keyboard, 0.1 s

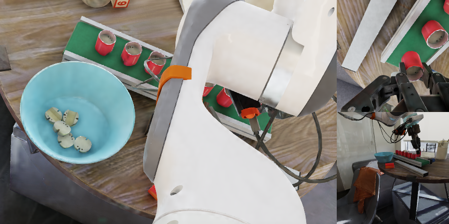R 370 609 371, 27 96 6, -26 1 96, 29. Camera 711, 28 85 45, 95 -31 0

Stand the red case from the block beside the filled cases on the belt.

> f3 x29
